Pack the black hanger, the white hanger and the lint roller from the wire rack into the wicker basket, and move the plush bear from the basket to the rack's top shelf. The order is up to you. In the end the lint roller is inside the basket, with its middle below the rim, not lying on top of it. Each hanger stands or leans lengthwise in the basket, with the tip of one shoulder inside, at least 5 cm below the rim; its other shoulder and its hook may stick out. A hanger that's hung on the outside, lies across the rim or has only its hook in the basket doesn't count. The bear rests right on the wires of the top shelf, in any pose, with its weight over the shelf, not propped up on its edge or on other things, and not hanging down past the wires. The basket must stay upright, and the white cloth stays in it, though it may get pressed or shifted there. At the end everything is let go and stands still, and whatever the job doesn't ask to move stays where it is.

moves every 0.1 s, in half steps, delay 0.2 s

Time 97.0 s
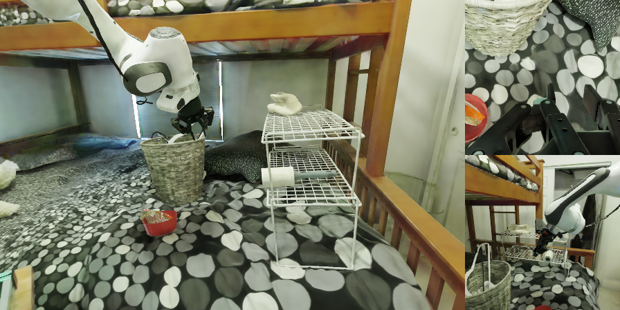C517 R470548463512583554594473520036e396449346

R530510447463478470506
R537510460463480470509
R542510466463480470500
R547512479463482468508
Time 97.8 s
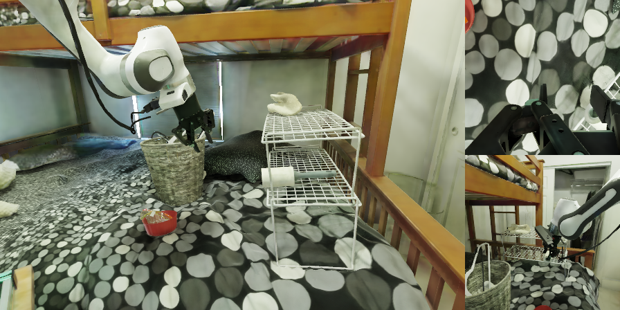C517 R476553447529592527572461557051e396447343

R576514521460484461500
R578514523460484461508
R580512523460482459505
R580510525461482457508
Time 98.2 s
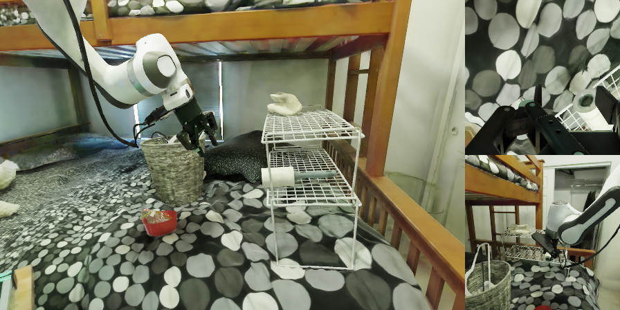C517 R481557445541590514558463572060e397449347

R580510525461482457505
R578508525461482457508
R577506527461482455500
R577504527463482456508
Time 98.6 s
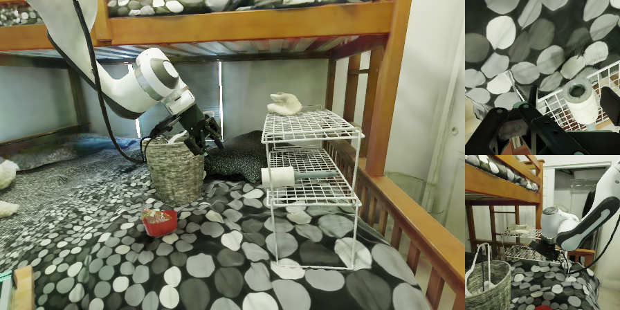C517 R487560445554584503542470586070e397452354

R577504527463480456500
R577502529465480456508
R573500528468482458505
R565496529474486463500
